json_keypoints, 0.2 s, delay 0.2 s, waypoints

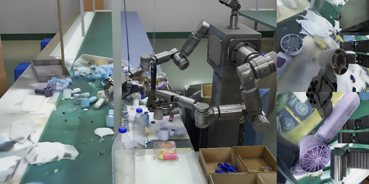R 630 -272 69, 14 -9 -99, -98 -18 -12, 29, tips -60 -71 133, -68 -112 134, -37 -114 121, -6 -90 64. L 387 70 115, 11 -7 -99, 92 -36 13, 35, tips -56 88 123, -66 140 126, -36 146 125, -11 105 32. Camera 598 1772 865, -5 -94 -35, -100 6 0
{"right": {"points": [612.9, -261.5, 187.6, 653.9, -267.7, 72.4, 606.1, -276.7, 66.3], "thumb": [-59.6, -70.7, 132.8], "index": [-67.8, -112.4, 134.0], "middle": [-36.9, -113.9, 121.2], "ring": [-5.5, -90.2, 64.3]}, "left": {"points": [373.5, 78.8, 234.3, 412.2, 60.0, 119.0, 361.6, 79.9, 111.8], "thumb": [-56.4, 87.8, 123.1], "index": [-66.4, 139.6, 126.1], "middle": [-35.7, 145.7, 124.8], "ring": [-11.0, 104.8, 32.4]}}

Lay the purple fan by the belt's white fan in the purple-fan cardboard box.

{"right": {"points": [611.7, -262.0, 192.5, 639.8, -271.5, 75.8, 620.3, -275.0, 73.1], "thumb": [-59.4, -71.3, 132.8], "index": [-67.6, -112.1, 133.8], "middle": [-37.0, -113.9, 121.3], "ring": [-5.6, -90.1, 63.9]}, "left": {"points": [367.4, 187.6, 268.2, 390.0, 172.0, 151.0, 372.7, 181.6, 148.1], "thumb": [-56.0, 88.0, 122.9], "index": [-66.3, 139.3, 125.9], "middle": [-35.5, 145.3, 124.7], "ring": [-11.1, 104.8, 32.2]}}
